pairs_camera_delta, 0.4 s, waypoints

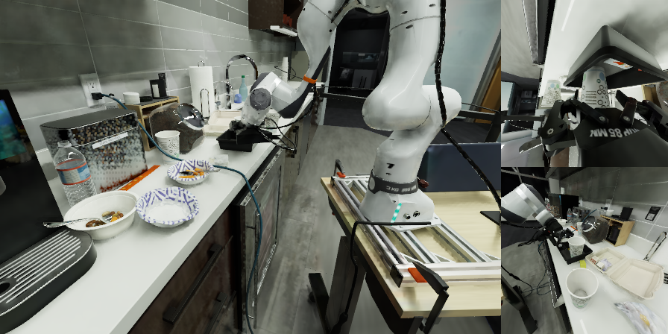R -25 -169 1059, -16 13 98, -98 8 -17, 88. Camera 377, 0 -90 -43

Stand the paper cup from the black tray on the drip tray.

position x=-7 y=-12 z=+36 rotation rx=-0.6 ry=+0.1 rz=-0.3
